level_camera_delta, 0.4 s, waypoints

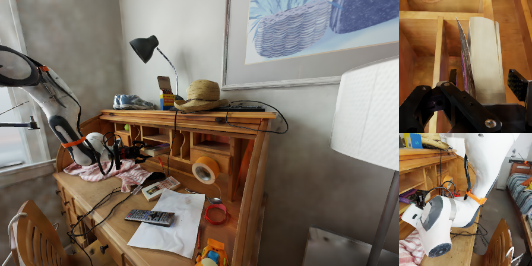R -295 259 748, 97 0 24, 0 100 0, 66. Camera 435, 0 19 98, 100 -1 0

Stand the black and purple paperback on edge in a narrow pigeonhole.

R502501499500500500499
